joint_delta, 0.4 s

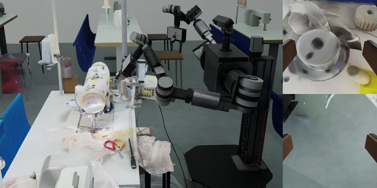R joints 54 30 -10 -115 131 112 19, 289 -504 210, 1 -2 -100, 66 -75 2, 74. L joints -9 104 -31 -56 129 -95 -61, 708 36 169, 58 -14 -80, 4 99 -14, 66. Torso joints 372. Base. Head 16 35. Camera 657 1982 830, -4 -93 -36, -100 5 0

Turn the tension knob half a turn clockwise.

L495374530289504478521480 B500500500 E500500
